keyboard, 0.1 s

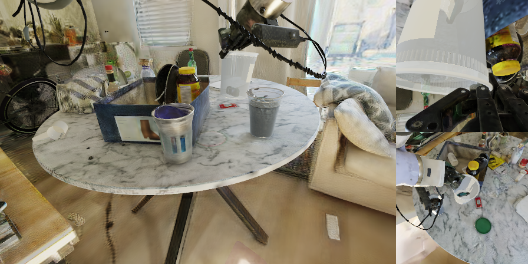R 74 80 655, -46 66 60, -85 -13 -51, 7. Camera 286, -3 46 89, 100 6 0

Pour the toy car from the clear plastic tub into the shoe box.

> x7
